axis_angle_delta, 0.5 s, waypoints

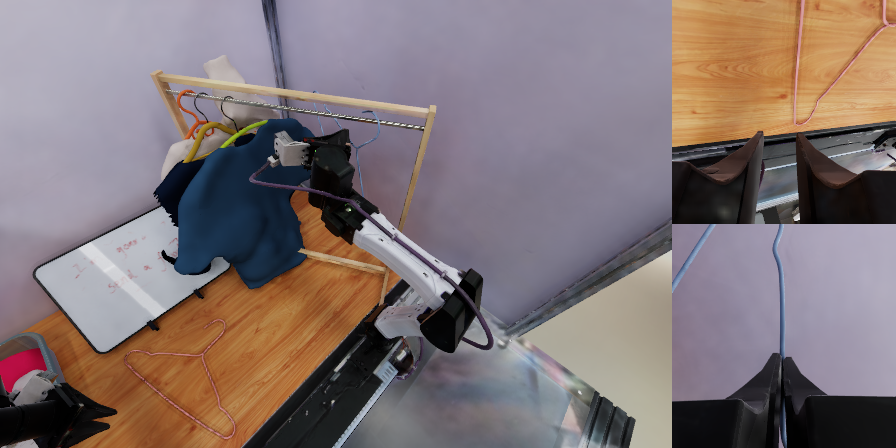R 313 -446 493, 69 -71 16, -25 -2 97, 4. L 301 273 137, 1 -34 -94, 29 -90 33, 23. Camera -69 -51 834, 45 -44 -77, -70 -71 0

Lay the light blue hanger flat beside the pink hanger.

right position: -1.0 1.6 2.3; rotation: -0.08 -1.00 0.05 13.1; gripper: 0.0
left position: 0.0 0.0 0.0; gripper: 2.4
